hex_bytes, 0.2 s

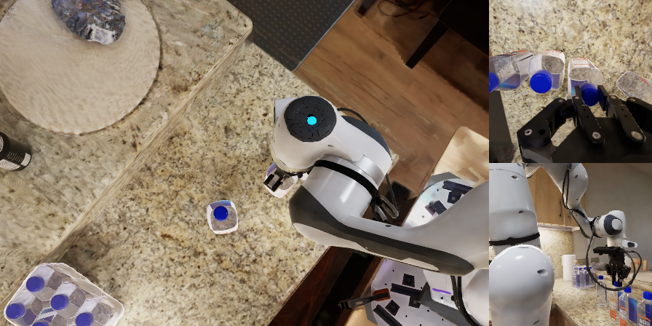R 83 973 184, 0 100 -1, -63 -1 -77, 29. Camera 1150, 0 98 20, 100 0 0

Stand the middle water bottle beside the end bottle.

8037FE80C800800800FF8
